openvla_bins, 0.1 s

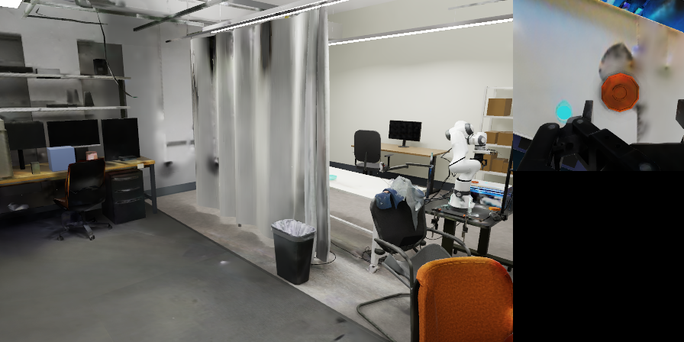R 2072 -15 3319, -12 99 4, -88 -12 45, 81. Camera 967, 0 -98 -22

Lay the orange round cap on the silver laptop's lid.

128 128 128 129 128 128 233
